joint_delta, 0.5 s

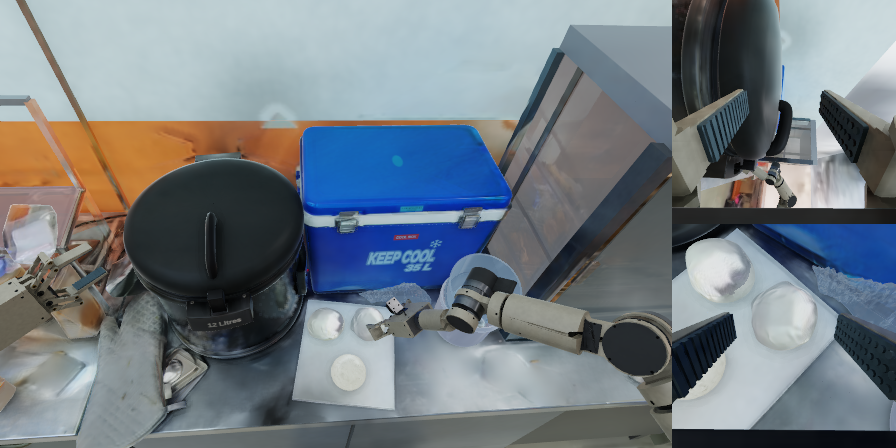R joints 12 108 125 48 -49 27 20, 510 -9 92, 46 31 -83, 56 -83 0, 74. L joints -101 33 133 -79 138 75 15, 490 564 410, 75 -66 -5, 7 1 100, 58. Camera 52 180 988, 66 -8 -75, -8 -100 4

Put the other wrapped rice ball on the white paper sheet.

R643444504689484463567501 L500500500500500500500498
